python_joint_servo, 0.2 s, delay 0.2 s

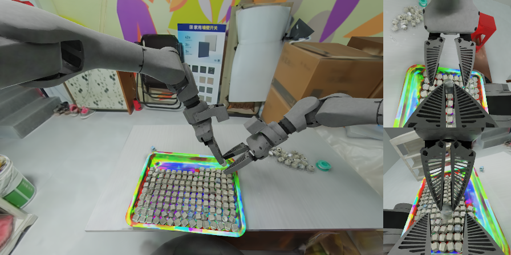R joints 44 -68 -120 -98 60 -10 57, 437 -109 158, -11 74 -67, 97 -7 -24, 75. L joints -54 21 117 -83 -73 36 -51, 444 -84 183, -25 -44 -86, -97 6 26, 18. Base. Camera 50 26 654, 78 0 -63, 0 -100 0
right.servo_j([0.776, -1.181, -2.099, -1.709, 1.043, -0.167, 0.989])
right.gripper.move(0.075)
left.servo_j([-0.937, 0.364, 2.046, -1.453, -1.276, 0.628, -0.897])
left.gripper.move(0.018)
base.move(0.000, 0.000, 0.000)

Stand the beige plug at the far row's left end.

right.servo_j([0.812, -1.221, -2.096, -1.694, 1.029, -0.168, 1.066])
right.gripper.move(0.076)
left.gripper.move(0.012)
